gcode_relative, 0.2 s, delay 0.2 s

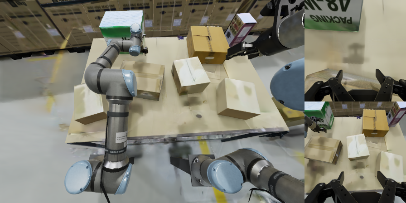R 432 -343 588, 47 1 -88, 3 -100 0, 88. L 920 111 170, 30 1 -96, 5 -100 1, 87. Camera 82 -1 905, 44 0 -90, 0 -100 0

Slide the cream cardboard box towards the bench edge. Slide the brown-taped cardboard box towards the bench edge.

T1 G91 G1 X62.5 Y8.2 Z-14.2 A-0.2 B1.3 C0.1 S87.6
